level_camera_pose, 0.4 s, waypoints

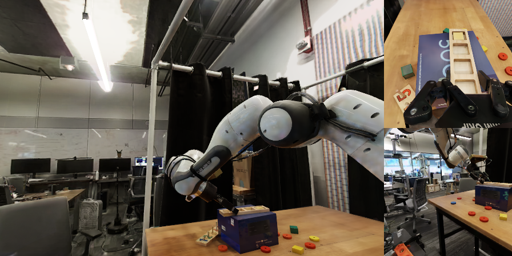R 170 231 848, 79 58 17, 22 0 -98, 53. Camera 370, 0 -15 99, 100 3 0
R543558462579558517522500402053

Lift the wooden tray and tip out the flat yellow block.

R556546458566574514522500402012
